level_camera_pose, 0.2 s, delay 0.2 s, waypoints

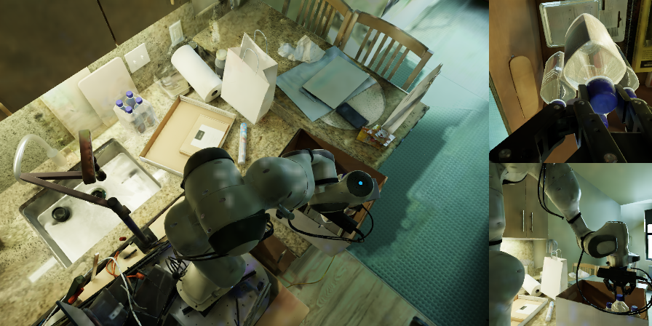R 361 1085 411, 14 96 22, -80 -2 60, 30. Camera 1489, 1 89 46, 100 -1 0
R590771353514596522420498560030

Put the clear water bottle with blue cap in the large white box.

R593789354515597521418500558001
